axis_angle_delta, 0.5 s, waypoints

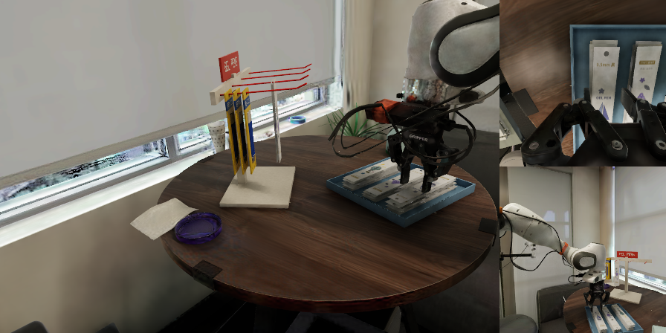R 510 -38 50, 0 4 -100, 96 -27 -1, 47. Camera 302 626 386, 67 -63 -39, -71 -70 -9

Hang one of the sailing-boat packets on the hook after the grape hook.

position: -0.3 -0.7 0.1; rotation: -0.95 -0.26 -0.18 2.2; gripper: 4.7
